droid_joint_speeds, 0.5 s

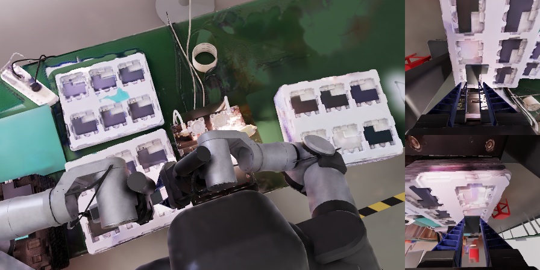R joints -46 -27 44 -125 -58 86 80, 233 89 152, -2 50 -86, -100 -4 0, 38. L joints -79 66 -62 -138 90 87 -95, 231 124 191, 0 0 -100, 100 4 0, 53. Camera 129 -1 1085, 24 -8 -97, -31 -95 0

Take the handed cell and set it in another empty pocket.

[0.00, 0.00, 0.00, 0.00, 0.00, 0.00, 0.00, 0.78, 0.08, -0.07, -0.12, 0.01, -0.20, -0.06, 0.00, 0.48]
